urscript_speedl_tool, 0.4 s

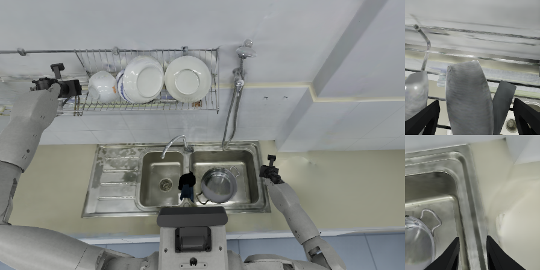R 418 1340 508, 10 77 63, 99 0 -15, 27. L -578 845 691, -9 77 63, 99 -1 16, 75. Camera 1518, 2 88 48, 100 -2 0

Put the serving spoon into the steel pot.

speedl(in_tool([0.000, 0.000, 0.000, 0.00, 0.00, 0.00]), a=5) # right
rq_move(176) # right
speedl(in_tool([-0.003, 0.002, 0.000, -0.01, 0.00, 0.00]), a=5) # left
rq_move(205) # left
